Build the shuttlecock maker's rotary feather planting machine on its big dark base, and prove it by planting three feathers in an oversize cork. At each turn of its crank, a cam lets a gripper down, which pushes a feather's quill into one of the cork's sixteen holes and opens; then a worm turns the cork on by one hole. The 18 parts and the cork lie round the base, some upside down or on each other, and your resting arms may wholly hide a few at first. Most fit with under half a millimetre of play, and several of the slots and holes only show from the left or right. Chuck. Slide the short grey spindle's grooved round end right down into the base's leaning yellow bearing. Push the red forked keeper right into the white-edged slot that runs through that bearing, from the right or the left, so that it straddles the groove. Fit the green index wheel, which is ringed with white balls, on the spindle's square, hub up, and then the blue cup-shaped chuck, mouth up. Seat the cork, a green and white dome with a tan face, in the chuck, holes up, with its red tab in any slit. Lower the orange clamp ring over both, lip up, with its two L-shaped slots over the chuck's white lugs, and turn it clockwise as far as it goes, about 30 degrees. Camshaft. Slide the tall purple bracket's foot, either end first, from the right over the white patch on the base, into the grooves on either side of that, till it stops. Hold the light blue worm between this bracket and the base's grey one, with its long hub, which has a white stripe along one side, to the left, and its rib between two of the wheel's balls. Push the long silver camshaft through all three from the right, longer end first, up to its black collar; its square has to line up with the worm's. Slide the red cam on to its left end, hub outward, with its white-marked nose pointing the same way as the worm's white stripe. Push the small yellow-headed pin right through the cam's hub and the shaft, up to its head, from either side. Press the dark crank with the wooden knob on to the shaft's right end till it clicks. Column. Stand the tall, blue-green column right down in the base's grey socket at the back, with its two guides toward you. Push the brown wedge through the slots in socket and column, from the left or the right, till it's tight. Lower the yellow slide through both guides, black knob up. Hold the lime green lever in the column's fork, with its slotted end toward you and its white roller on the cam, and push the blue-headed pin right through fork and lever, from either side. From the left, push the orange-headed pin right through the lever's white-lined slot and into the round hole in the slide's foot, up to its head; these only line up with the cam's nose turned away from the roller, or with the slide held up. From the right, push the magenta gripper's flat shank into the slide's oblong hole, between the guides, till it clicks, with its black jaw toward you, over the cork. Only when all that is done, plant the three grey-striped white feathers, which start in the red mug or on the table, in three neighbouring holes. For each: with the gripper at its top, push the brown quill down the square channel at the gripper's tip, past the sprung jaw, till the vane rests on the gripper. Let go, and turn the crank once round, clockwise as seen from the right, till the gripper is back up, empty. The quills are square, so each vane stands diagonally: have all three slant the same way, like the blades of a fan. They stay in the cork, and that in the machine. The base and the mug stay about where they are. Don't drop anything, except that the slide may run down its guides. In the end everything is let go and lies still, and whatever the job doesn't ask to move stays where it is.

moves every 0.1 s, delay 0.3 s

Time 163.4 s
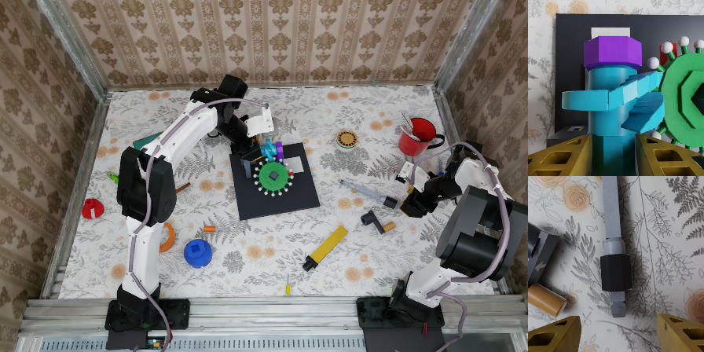C560 R588727361465591521554502584048 L492709392550586505518495402026

R495502502502497503500
R495501503502497503500
R495501502502498503500
R495500503502498503500
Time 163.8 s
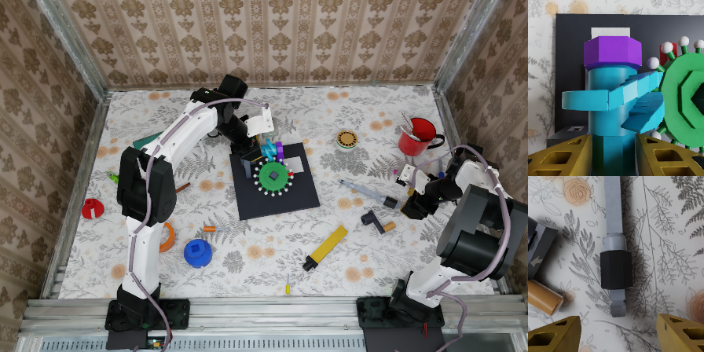C560 R588728361464591521552501585048 L492709392550586505518495402026

R496500502502498503500
R497501501
R498501500
hold
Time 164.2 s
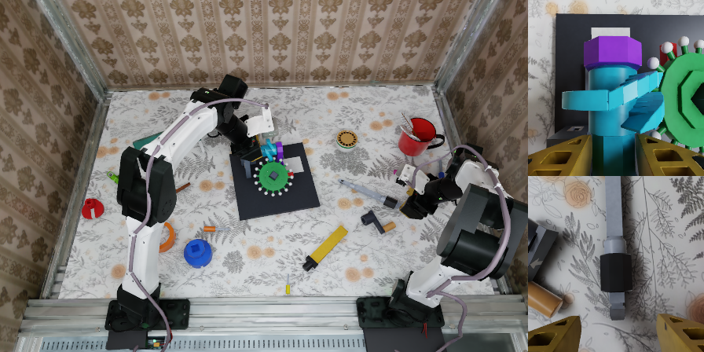C560 R588728361463590522551500586048 L492709392550586505518495402026

hold
hold
hold
R496507502
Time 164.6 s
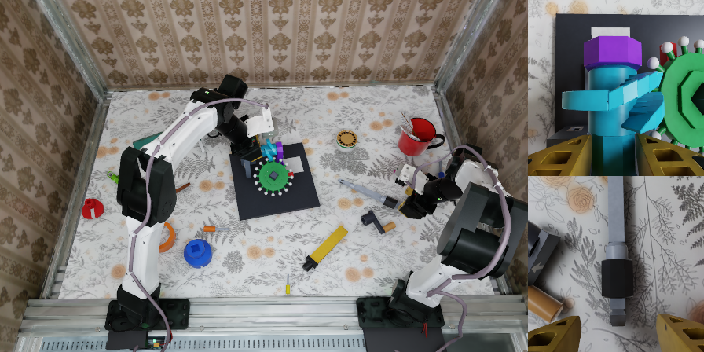C560 R587729361461589522550500587048 L492709392550586505518495402026

R493513504
R492514505
R493511506
R495506506
R496506506
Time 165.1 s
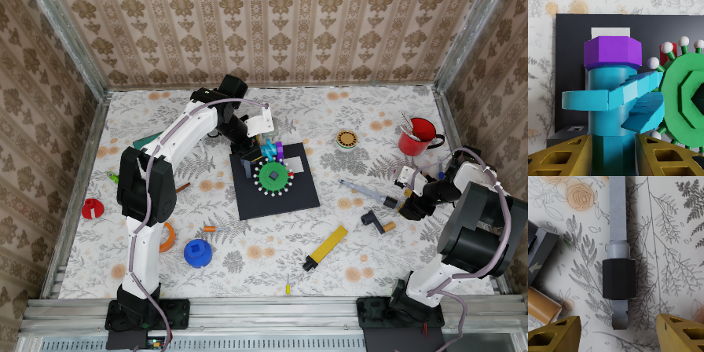C560 R586731361461589522550501587048 L492709392550586505518495402026

R495508505
R495507504
R495507504
R495507504
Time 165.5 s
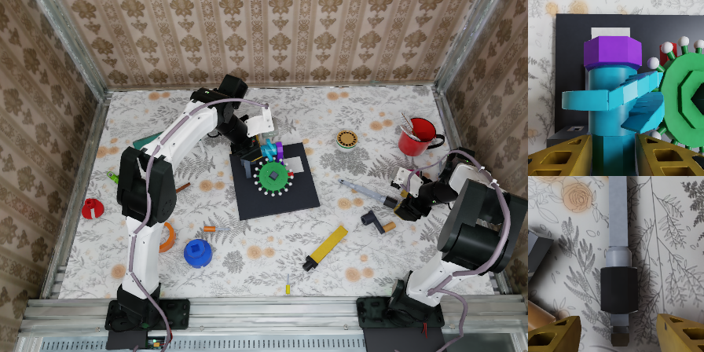C560 R585734362461589522549500587048 L492709392550586505518495402026

R495506504
R495507503
R495506503
R496505503
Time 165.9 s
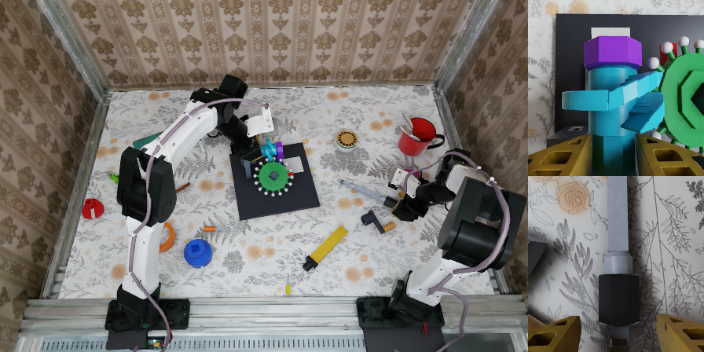C560 R584736363461589522549500587048 L492709392550586505518495402026

R497503502
R498501502
R498501502
R497501501
